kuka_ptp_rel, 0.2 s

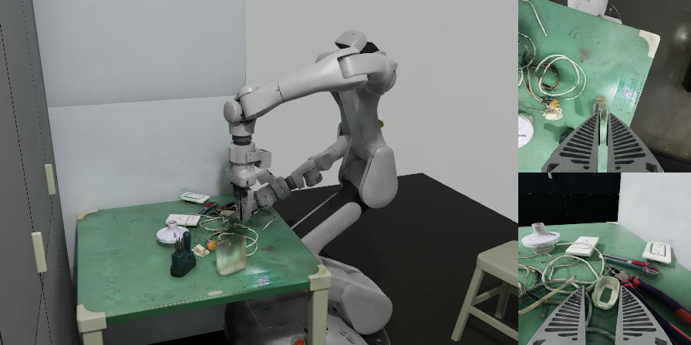R joints -105 -3 -31 -114 5 -11 -47, 416 -122 23, 85 -25 -47, -28 -96 0, 57. L joints -46 49 133 -89 3 -41 -60, 498 267 186, 0 0 -100, -26 97 0, 13. Camera 955 1693 877, -32 -88 -34, -94 34 0

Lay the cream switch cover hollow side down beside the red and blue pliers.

R: PTP_REL {A1 0.07, A2 0.04, A3 0.08, A4 0.16, A5 0.02, A6 0.07, A7 0.09}
L: PTP_REL {A1 -0.39, A2 0.34, A3 0.15, A4 -0.50, A5 -0.07, A6 0.08, A7 -0.22}
L: GRIP(14.3)
